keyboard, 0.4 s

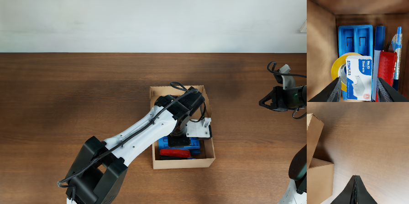R 369 724 402, -49 82 29, 87 48 13, 1. L 104 795 307, 22 97 8, 4 7 -100, 42. Camera 868, 1 87 49, 100 -2 0

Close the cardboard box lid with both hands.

R> a55 f23 w29 k10 e15 j19 L> a8 r79 w10 k2 q8 l2 x1
